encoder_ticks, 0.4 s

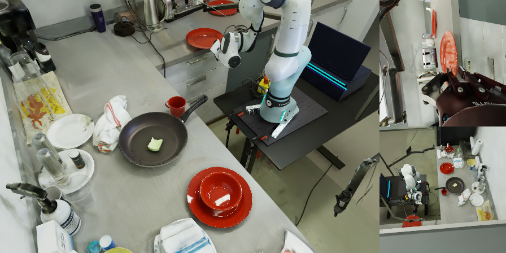R joints -84 8 5 -152 -147 125 79, 21 -547 56, -27 -91 -32, 8 31 -95, 24. Camera 914 625 985, -34 -56 -76, -85 52 0
1097,2141,2108,320,377,3468,2950,24

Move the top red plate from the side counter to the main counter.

1093,2185,2096,364,360,3478,2952,24
